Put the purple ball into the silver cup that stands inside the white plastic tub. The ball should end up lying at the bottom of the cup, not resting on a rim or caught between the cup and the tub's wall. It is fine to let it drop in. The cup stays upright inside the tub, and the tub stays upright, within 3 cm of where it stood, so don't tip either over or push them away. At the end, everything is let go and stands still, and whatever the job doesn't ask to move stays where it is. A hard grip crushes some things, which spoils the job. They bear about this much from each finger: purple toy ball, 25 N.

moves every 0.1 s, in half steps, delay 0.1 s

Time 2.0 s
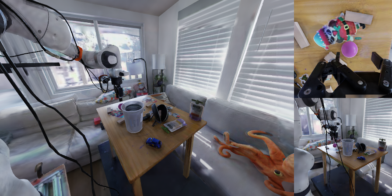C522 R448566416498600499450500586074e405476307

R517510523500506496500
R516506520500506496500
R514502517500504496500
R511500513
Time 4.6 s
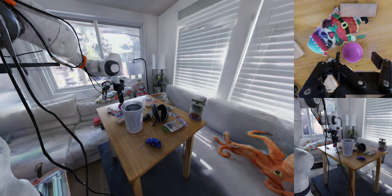C522 R450578417500600500464500593074e408477309

R499520490
R499524490
R499526490
R499522490
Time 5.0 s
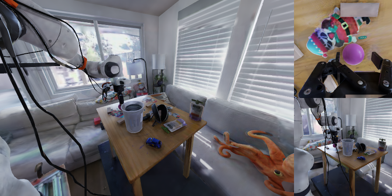C522 R450580416500600500464500593074e408477310

R499516490500502500472
R499510490500502500472
R499506490500502500476
R499506490500502500486
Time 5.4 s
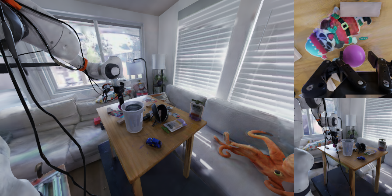C522 R450581416500600500464500593056e408477310

R499506490
R499506490
R500504491
R499500493
